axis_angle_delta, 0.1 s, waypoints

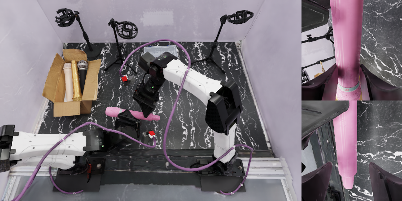R 207 19 150, -35 51 -79, 87 -13 -47, 59. L 191 98 132, 81 -34 -48, -47 9 -88, 33. Camera -131 -17 834, 49 2 -87, 1 -100 -2

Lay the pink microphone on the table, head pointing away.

right position: -0.8 0.4 -0.4; rotation: 0.61 -0.78 0.11 4.1; gripper: 6.0
left rotation: 0.20 0.83 0.52 0.5; gripper: 0.0
